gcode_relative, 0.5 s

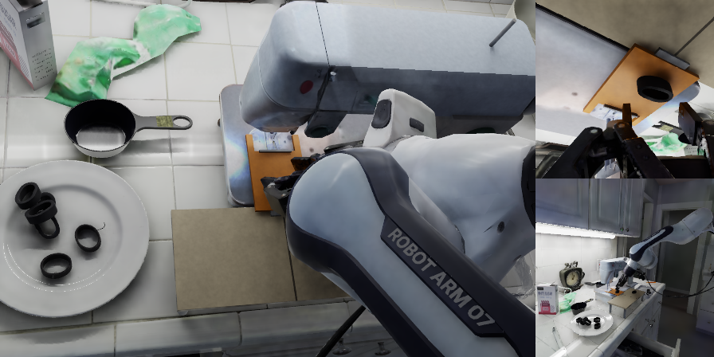R 741 -13 114, 45 29 -85, -53 85 0, 48. Camera 457 198 709, 41 -27 -87, -12 -96 25

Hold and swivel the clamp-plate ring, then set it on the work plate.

G91 G1 X-0.4 Y0.0 Z-13.8 A0.0 B-0.1 C1.1 S48.5
